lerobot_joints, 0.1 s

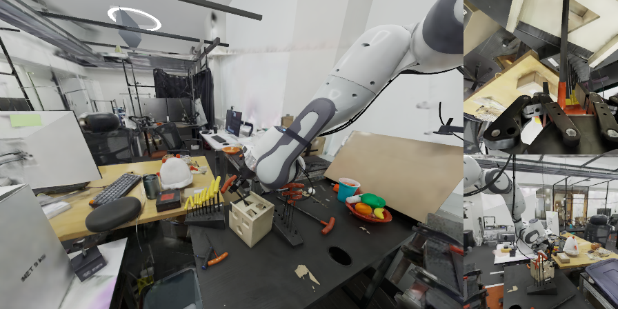R joints 7 57 6 -98 7 189 -26, 752 151 187, 53 15 -84, -40 91 -9, 40. Camera 324 529 564, 71 -61 -35, -65 -76 1
{"j1.pos": 6.6, "j2.pos": 56.9, "j3.pos": 5.9, "j4.pos": -97.9, "j5.pos": 7.1, "j6.pos": 188.6, "j7.pos": -25.6, "grip.pos": 47}

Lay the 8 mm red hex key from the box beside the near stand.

{"j1.pos": 6.6, "j2.pos": 56.8, "j3.pos": 5.8, "j4.pos": -97.9, "j5.pos": 7.3, "j6.pos": 188.4, "j7.pos": -25.4, "grip.pos": 41}
